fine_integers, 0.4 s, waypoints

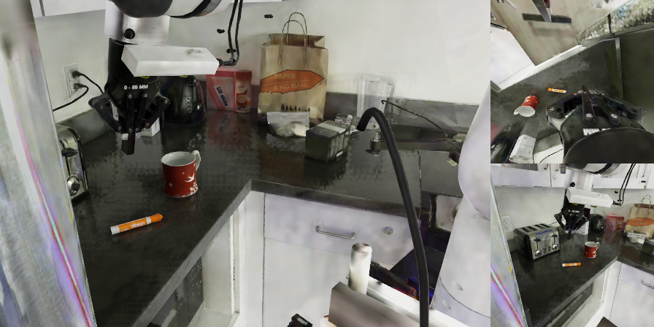R 496 197 285, 13 13 -98, 1 99 13, 0. Camera -71 489 539, 65 -63 -42, -70 -71 0
49614,19665,28492,226,30040,2007,0

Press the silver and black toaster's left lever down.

66287,23202,23077,-3261,27476,1454,2
